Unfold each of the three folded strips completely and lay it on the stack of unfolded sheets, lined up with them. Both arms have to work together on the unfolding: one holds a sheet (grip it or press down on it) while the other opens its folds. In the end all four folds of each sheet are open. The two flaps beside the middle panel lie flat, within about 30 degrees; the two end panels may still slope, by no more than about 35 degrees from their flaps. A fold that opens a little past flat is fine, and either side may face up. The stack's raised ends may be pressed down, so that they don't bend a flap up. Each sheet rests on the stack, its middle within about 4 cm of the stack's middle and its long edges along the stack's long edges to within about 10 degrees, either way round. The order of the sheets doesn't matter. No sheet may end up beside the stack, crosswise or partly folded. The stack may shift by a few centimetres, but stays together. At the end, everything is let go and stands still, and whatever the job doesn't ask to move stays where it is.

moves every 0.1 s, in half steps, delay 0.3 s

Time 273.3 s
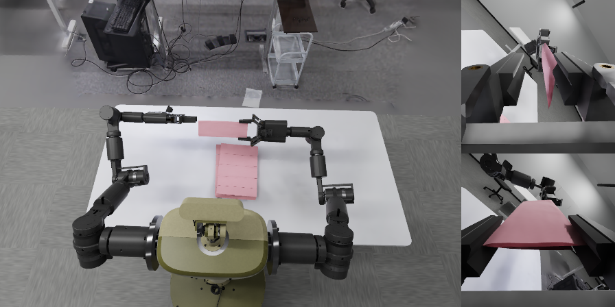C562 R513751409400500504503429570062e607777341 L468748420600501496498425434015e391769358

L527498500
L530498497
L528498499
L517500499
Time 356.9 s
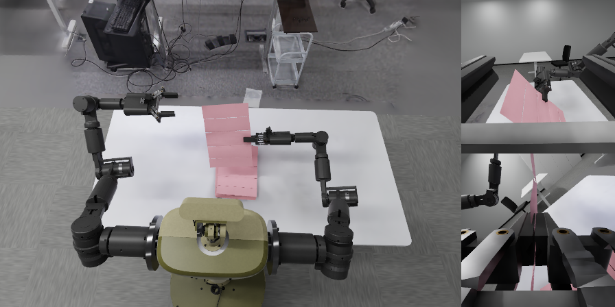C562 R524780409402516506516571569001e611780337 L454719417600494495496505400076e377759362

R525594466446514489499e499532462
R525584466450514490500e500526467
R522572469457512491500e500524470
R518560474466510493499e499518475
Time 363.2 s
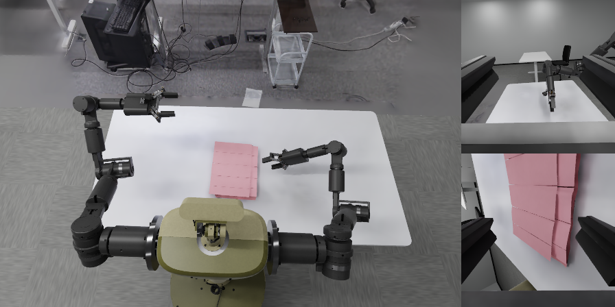C562 R551813396422562505562578497076e623784326 L454719417600494495496505400076e377759362

L508512500500500503500e503502500
L527542500495502512500e507504501
L550584499489504525500e511504502
L568624494482506538500e519506503
L577658486480506546500e526508504
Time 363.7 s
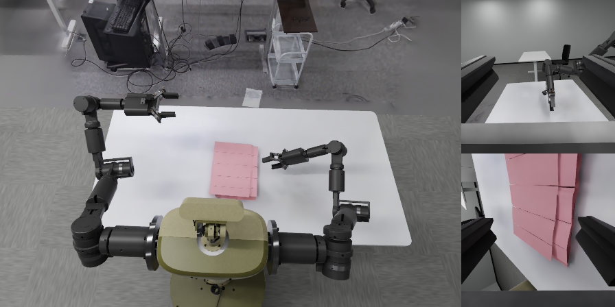C562 R551813396422562505562578497076e623784327 L457722417600498495495504400076e378759362

L575684476482506556500e530510503
L566704465483508563500e534510504
L552708458488508567500e540510504
L533706454494508567500e543512501
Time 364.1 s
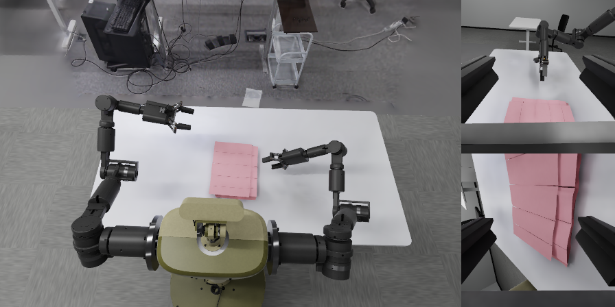C562 R551813396422562505562578497076e623784327 L472755414595530489492487401076e383760362

L515696457501508568500e544512499
L499676462506506565500e545512498
L489652471513508560500e544512496
L482626478518508554500e544510496
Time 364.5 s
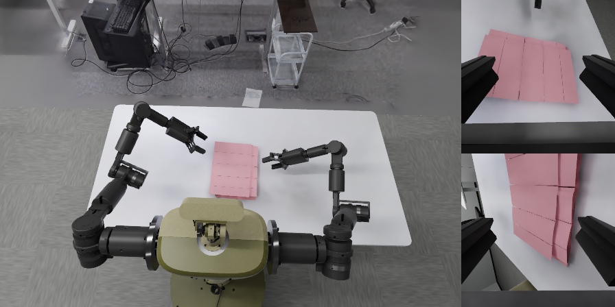C562 R551813396422562505562578497076e623784327 L479798405568571482496479402076e391762363

L484598488519508547500e539508495
L486576495520508537500e537506495
L487552502520506529500e529506494
L493534502515506522500e522504496
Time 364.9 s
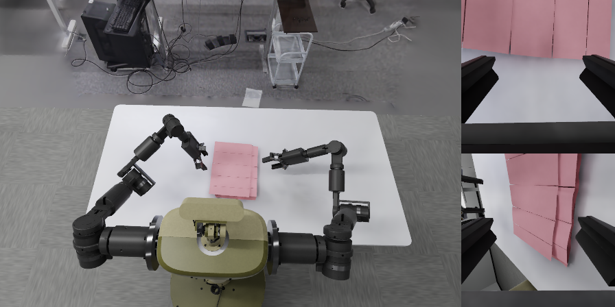C562 R551813396422562505562578497076e623784327 L475826400533594489498489401076e400764362

L499518501508504512500e515500498
L499506501e506500500
hold
hold
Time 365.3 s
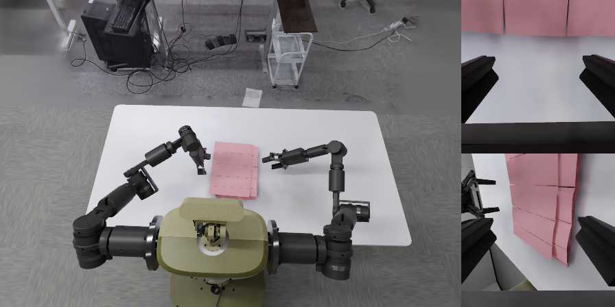C562 R551813396422562505562578497076e623784327 L474833401517599498494499400076e404765362

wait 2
L504512501500500500468
L507524501500500500468
L509526502500500500474
L507526501500500500493
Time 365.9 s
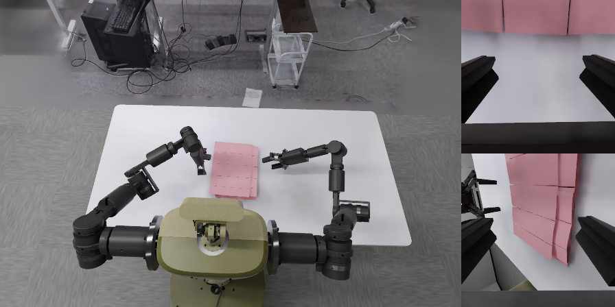C562 R551813396422562505562578497076e623784327 L474835401517599498495499400070e405765361

L507526501501500499506
L513524501
L517522499
L524512497e529502491
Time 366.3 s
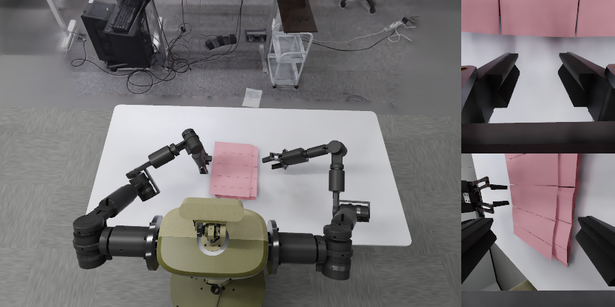C562 R551813396422562505562578497076e623784327 L476840402517599499495500400041e407766360

L527502497e534498493
L523498499
L523500499
L525500499
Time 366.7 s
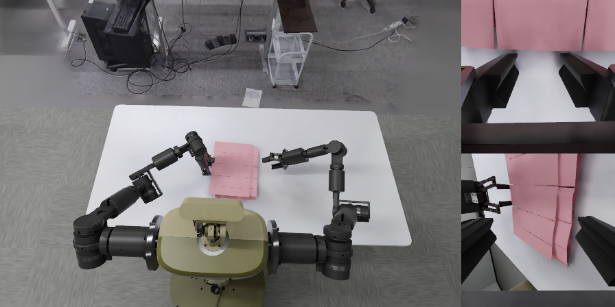C562 R551813396422562505562578497076e623784327 L480843401517599499495500400041e411767359

L523498499
L500494500
L480488501
L477488501
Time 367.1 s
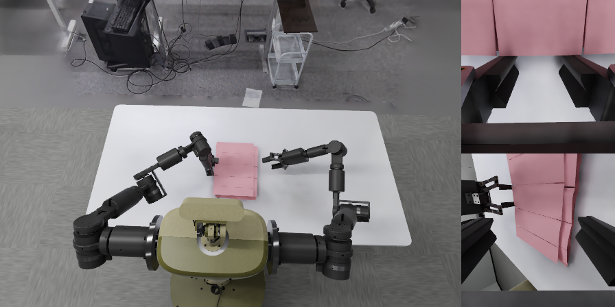C562 R551813396422562505562578497076e623784327 L484843401517599499495500400041e414766359

L483484501499500501536
L489476501499500501536
L489472501500500500527
L489474501501500499509
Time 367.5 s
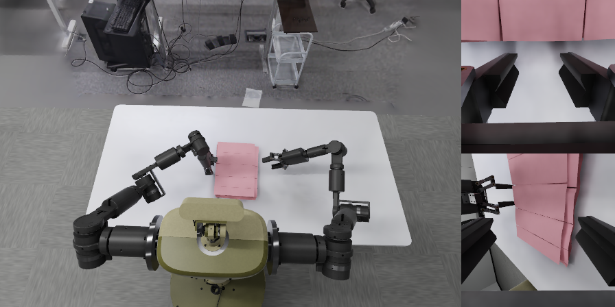C562 R551813396422562505562578497076e623784327 L481841401517599499495500400049e412766359

L489474501
L489474501
L490478502
L492478500
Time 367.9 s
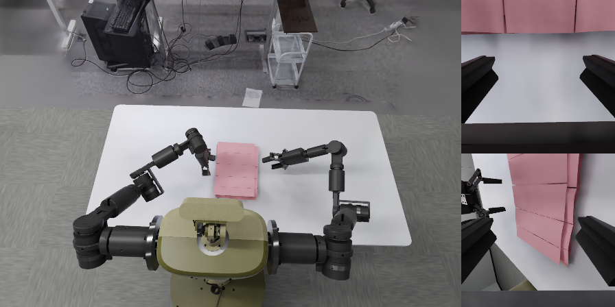C562 R551813396422562505562578497076e623784327 L479835401517599499494500400076e410765360

L494472500
L494472500
L493472502
L493472502e492480512
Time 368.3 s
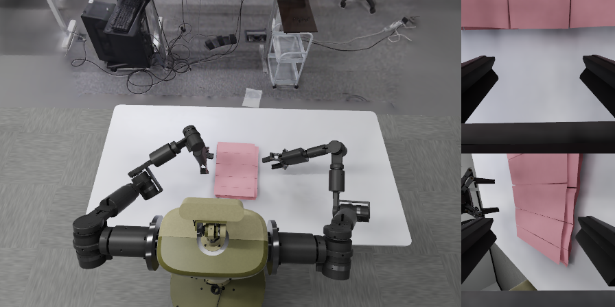C562 R551813396422562505562578497076e623784327 L477830401517599499494500400076e409763361

L494472500e492478512
L494472500
L494476500
L497486500
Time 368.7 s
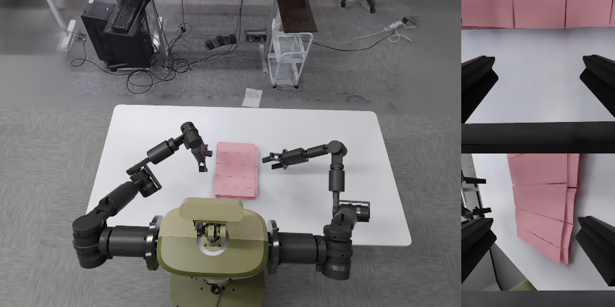C562 R551813396422562505562578497076e623784327 L476824402517598499495500400076e408761363

hold
hold
hold
hold
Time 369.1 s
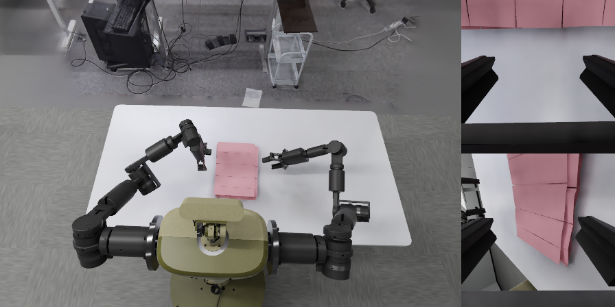C562 R551813396422562505562578497076e623784327 L475821402517599499494500400076e407759364

hold
hold
hold
hold
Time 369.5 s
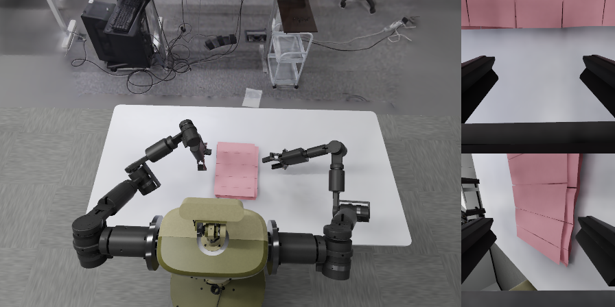C562 R551813396422562505562578497076e623784327 L475821402517599499495500400076e407759364

hold
hold
hold
hold
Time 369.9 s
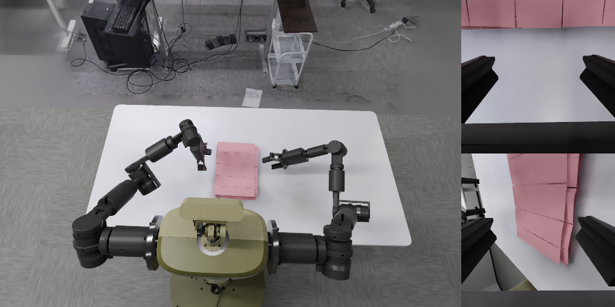C562 R551813396422562505562578497076e623784327 L475821402517599499495500400076e407759364

hold
hold
hold
hold
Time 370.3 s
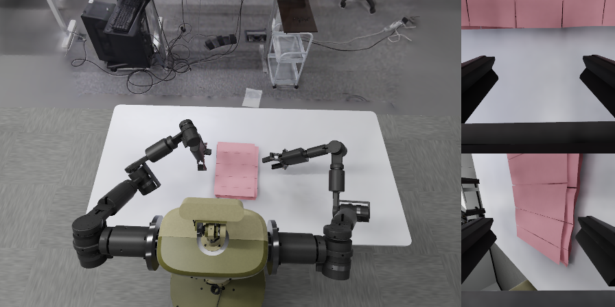C562 R551813396422562505562578497076e623784327 L475821402517599499495500400076e407759364

done
